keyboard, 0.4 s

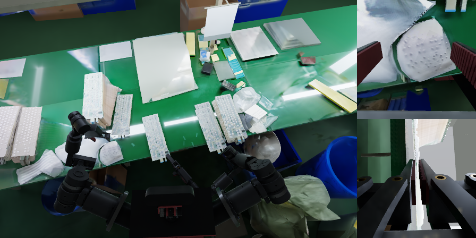R -82 1299 376, -64 -1 77, 1 -100 0, 4. L -508 1192 453, 1 100 3, 100 -2 1, 86. Camera 1312, -1 89 45, 100 1 0

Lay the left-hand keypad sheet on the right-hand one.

R> r22 s2 x4
